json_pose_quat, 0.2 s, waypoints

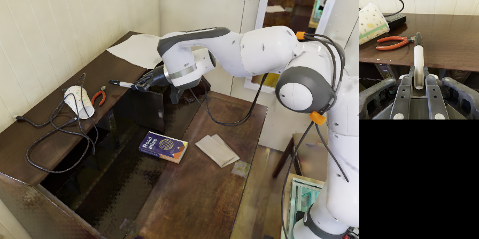R 763 -236 295, 86 6 -50, 6 -100 -2, 16. Camera 294 555 945, 25 -69 -68, -94 -33 0
{"arm": {"position": [0.763, -0.236, 0.295], "rotation": [0.025, -0.866, -0.020, -0.500], "gripper": 0.016}}

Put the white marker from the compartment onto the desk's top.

{"arm": {"position": [0.801, -0.243, 0.289], "rotation": [0.009, -0.866, -0.013, -0.500], "gripper": 0.000}}
